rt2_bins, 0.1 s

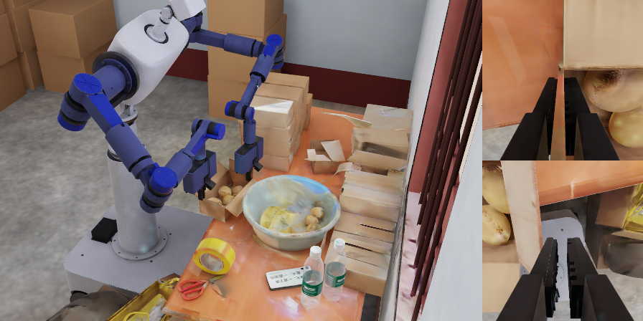R 286 -194 132, 1 0 -100, -17 -99 0, 6. L 376 51 69, 0 0 -100, -19 -98 1, 3. Camera 923 -1533 1293, -28 78 -56, 94 34 0

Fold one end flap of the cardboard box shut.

0 125 131 128 128 128 123 240 130 130 128 128 128 123 255
